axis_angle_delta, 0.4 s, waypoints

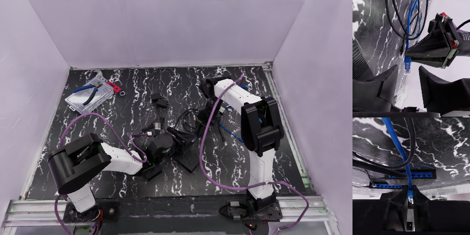R 288 -114 69, -28 21 -94, -65 -76 2, 7. L 259 -78 81, 70 -60 -38, 32 -21 93, 37. Camera -117 -14 843, 53 -1 -84, -2 -100 0

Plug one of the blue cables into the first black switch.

right position: 0.0 0.0 0.0; rotation: -0.34 0.94 -0.02 0.1; gripper: 0.0
left position: -0.1 0.0 -0.2; rotation: 0.53 0.52 -0.67 0.6; gripper: 0.0
